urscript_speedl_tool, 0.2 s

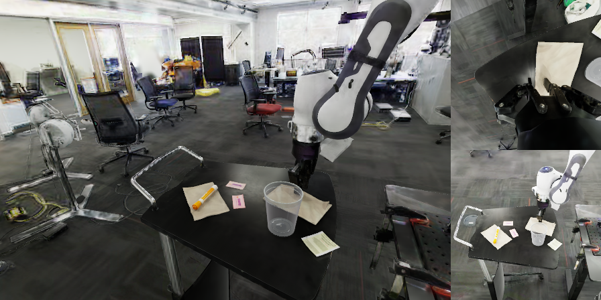R 214 418 606, -1 100 0, -69 0 -73, 34. Camera 443, -2 42 91, 100 5 0

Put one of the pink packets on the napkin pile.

speedl(in_tool([-0.184, 0.087, -0.047, 0.00, 0.01, -0.31]), a=5)
rq_move(135)
